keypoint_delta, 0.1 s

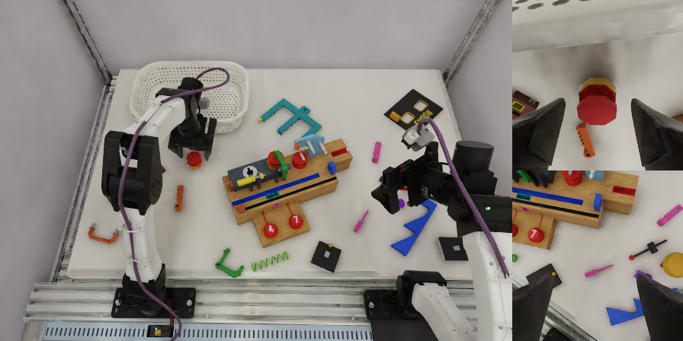R 288 725 391, -47 57 67, 84 6 54, 91. L -185 912 590, 2 98 21, 99 1 -12, 71. Camera 958, -1 86 50, 100 1 0

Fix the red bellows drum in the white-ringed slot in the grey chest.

R500500500 L502503501460500505539500496
